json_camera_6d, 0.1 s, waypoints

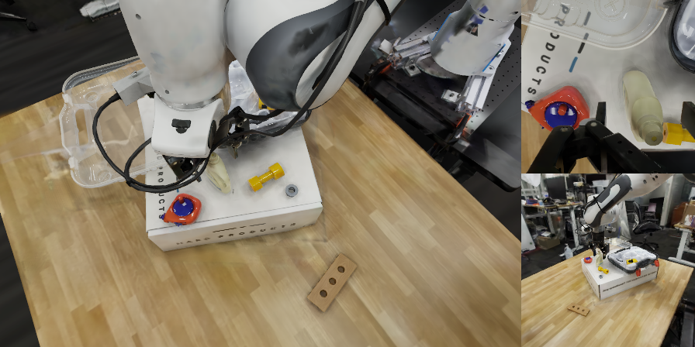R -80 -15 546, 1 46 89, 79 -54 28, 69. Camera 650, 0 -45 -89
{"arm": {"position": [-0.080, -0.015, 0.546], "rotation": [-0.610, -0.702, 0.367, 0.793, -0.544, 0.276], "gripper": 0.069}}

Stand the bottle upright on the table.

{"arm": {"position": [-0.080, -0.015, 0.547], "rotation": [-0.615, -0.701, 0.361, 0.788, -0.548, 0.280], "gripper": 0.030}}
